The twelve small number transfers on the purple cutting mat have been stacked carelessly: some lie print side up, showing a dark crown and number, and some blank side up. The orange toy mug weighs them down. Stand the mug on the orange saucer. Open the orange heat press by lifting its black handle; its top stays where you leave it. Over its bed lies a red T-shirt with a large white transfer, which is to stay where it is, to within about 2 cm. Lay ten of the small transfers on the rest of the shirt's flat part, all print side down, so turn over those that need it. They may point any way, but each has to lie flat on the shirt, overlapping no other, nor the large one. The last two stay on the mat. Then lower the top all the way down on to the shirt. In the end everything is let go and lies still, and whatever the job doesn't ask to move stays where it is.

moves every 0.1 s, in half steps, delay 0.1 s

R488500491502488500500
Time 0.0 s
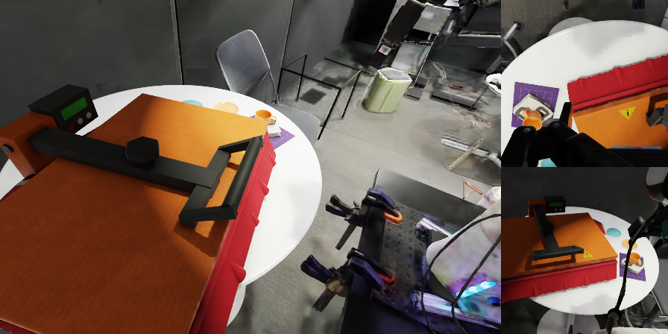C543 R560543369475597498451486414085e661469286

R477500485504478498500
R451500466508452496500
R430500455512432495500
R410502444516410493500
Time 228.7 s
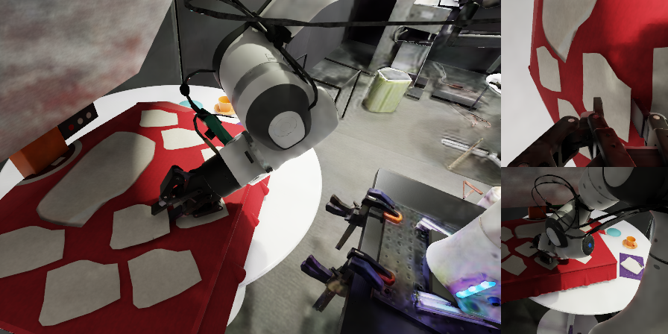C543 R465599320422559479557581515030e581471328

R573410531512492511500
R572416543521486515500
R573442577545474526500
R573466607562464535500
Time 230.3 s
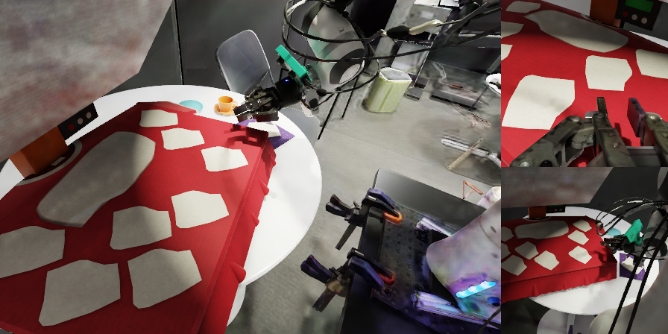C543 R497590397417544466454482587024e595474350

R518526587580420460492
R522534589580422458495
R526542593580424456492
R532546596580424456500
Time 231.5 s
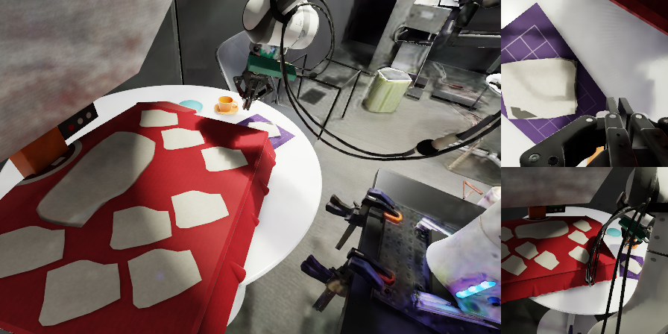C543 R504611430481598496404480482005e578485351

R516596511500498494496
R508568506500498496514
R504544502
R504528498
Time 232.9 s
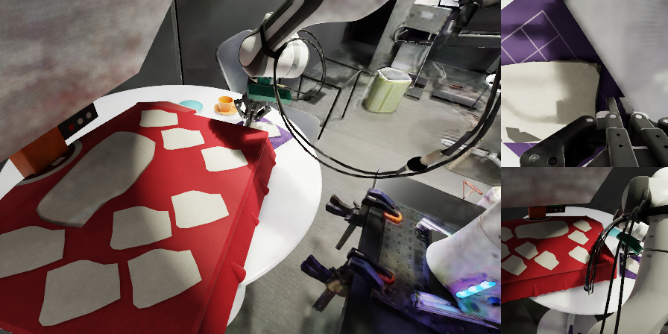C543 R506626432483598497403483481004e574494356

R506502496
R504500496
R502498496
R502498496
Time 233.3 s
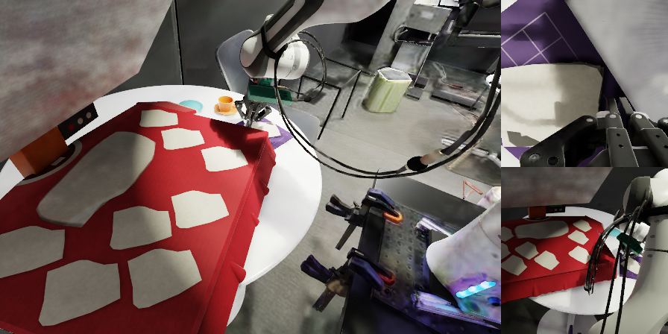C543 R506626432483598496403482481004e574494356

R502498496
R504498498
R504498498
R504498498
R504498498
R504498498
R504498498
R502502500
R502506502
R502508502
R502510502
R502510502
R500510502
R500508504
R500508504
R500506504
R498504504
R498502506
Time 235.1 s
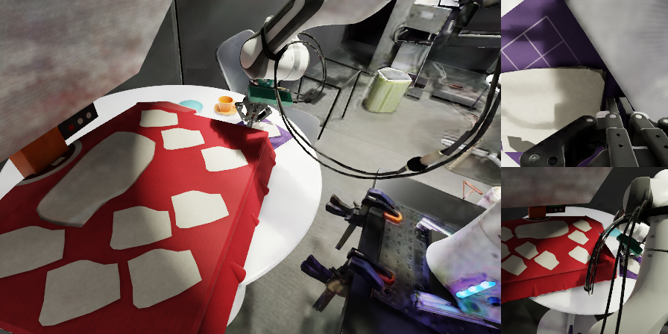C543 R507627431483598496403483481004e574495357

R496500506
R496500506
R496500506
R498500504
R498502504
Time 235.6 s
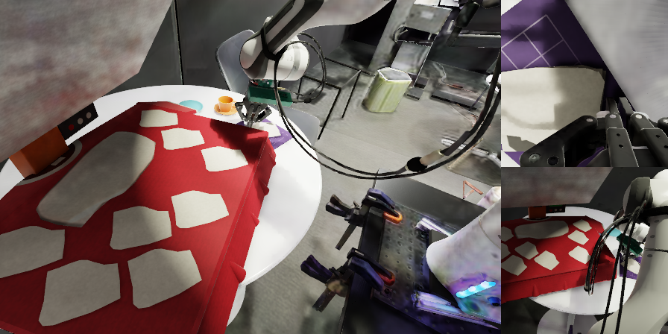C543 R506627432483598496403483481004e574495357

hold
hold
R500500502502500500540
R500500500502500500540
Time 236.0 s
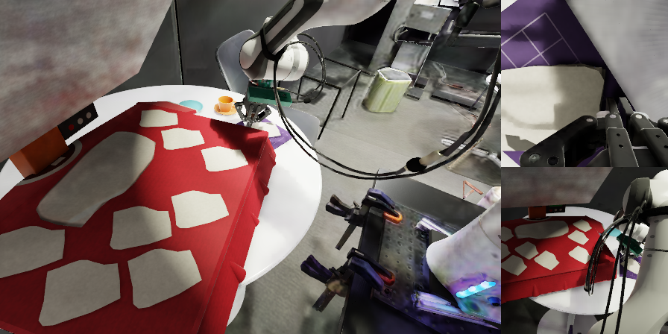C543 R506628432483598496403483481006e574495357

R500498500502500500540
R500500500500500500540
R500500498500500500540
R500500498500500500534
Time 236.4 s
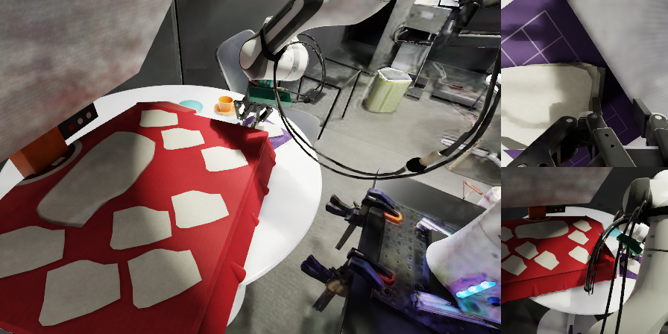C543 R506628432483598496403483481042e574495357

R500500498500500500525
R500500498500500500516
R500500498500500500507
hold
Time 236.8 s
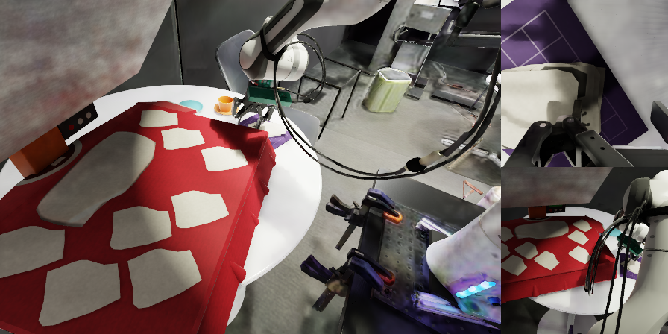C543 R506628432483598496403483481067e574495357

hold
R504490498500498500500
R508480498500496500500
R520478501502478498500
R532478503504462496500
R554482504504438496505
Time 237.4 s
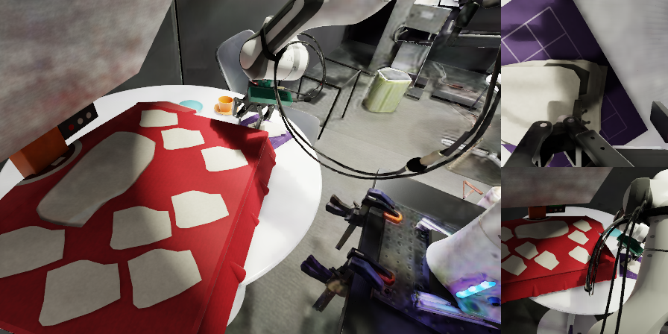C543 R507627433484599497405484473066e575495357

R570486503504420494505
R584488500504406492508
R588486498504400492505
R588486496504396492506
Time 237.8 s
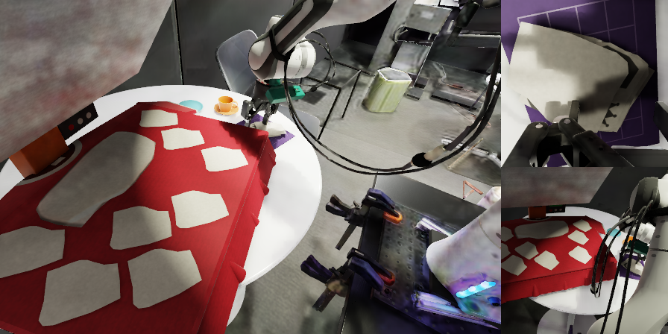C543 R519628437490599497430491429075e579494360

R586484494504394492500
R586484492504394492506
R588484492504394492500
R582484494504400492506
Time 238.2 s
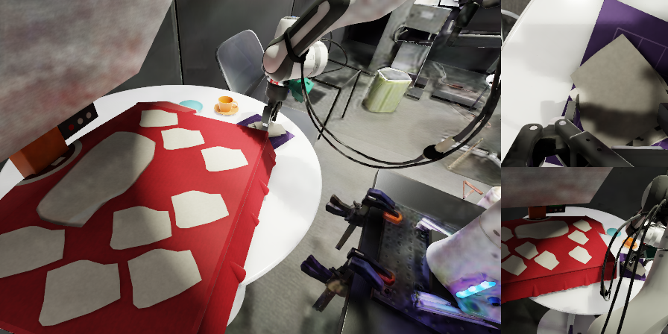C543 R529629439496600498471497404081e584492362

R578484494504404494500
R560486493504424496500
R544488492504440498500
R524498491504462500500
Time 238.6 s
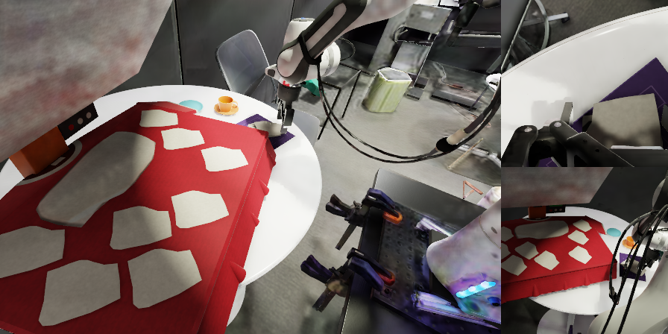C543 R540629440500600499514499401083e589490364

R513508489502478500500
R505510488500490502500
R502510492
R500506498
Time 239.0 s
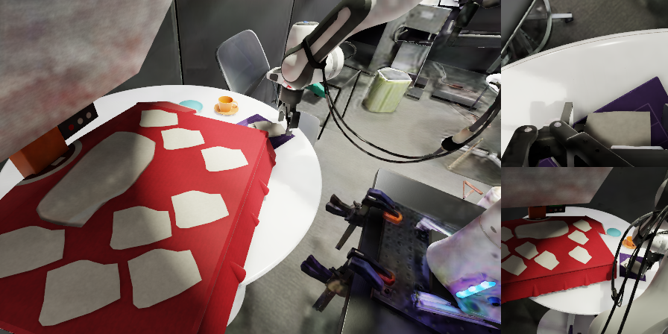C543 R541631439501600500522499402083e590490364

hold
hold
hold
hold
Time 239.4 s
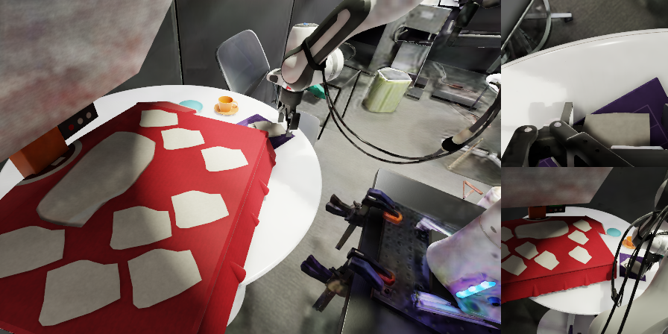C543 R541631439501600500523499403083e590490364

hold
hold
hold
hold
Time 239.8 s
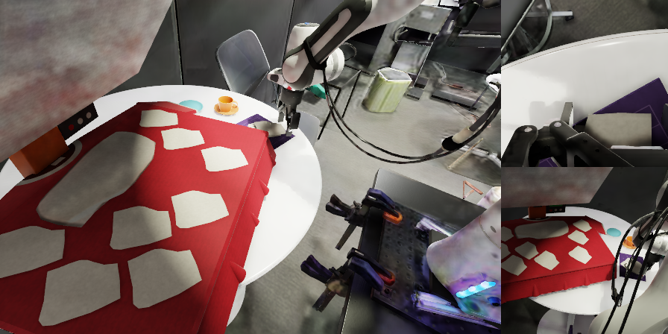C543 R541631439500600500523500403083e591490364

R500500496500500500470
R500500498500500500470
R500500498500500500472
R500498500500500500482
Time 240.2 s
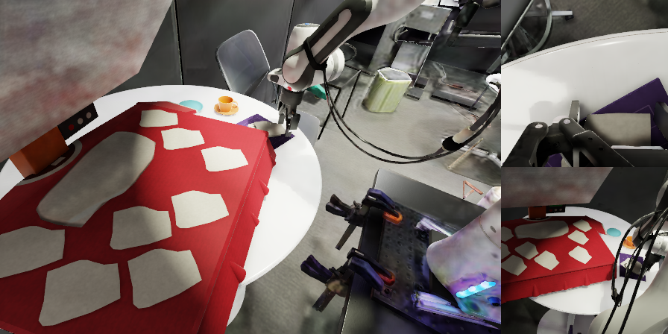C543 R541631439500600499523499403063e591490364

R500500502502500500491
R502502502500500500491
R502502500500500498491
hold
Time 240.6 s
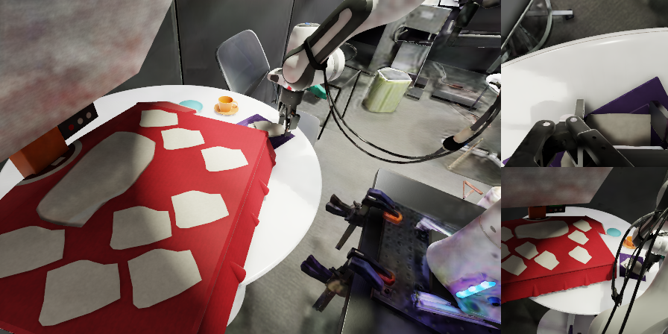C543 R541631439499600500523500403063e591489364

R502498502
R502494502
R502486502
R502478502
R502458502
R502440500
R502398498
R506362492
R505338486
